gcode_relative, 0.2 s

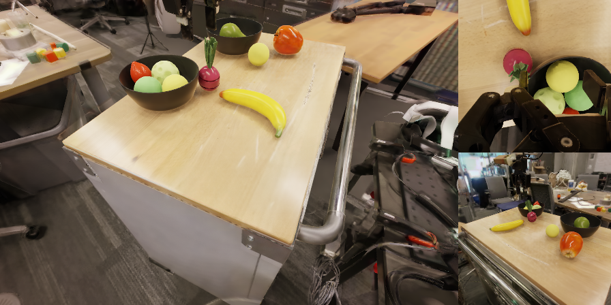R 634 62 153, 1 0 -100, 20 98 1, 61. Camera 407 443 300, 27 -62 -73, -91 -40 0

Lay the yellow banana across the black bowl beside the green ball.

G91 G1 X-20.7 Y-3.3 Z-2.7 A0.0 B0.3 C-1.0 S61.5
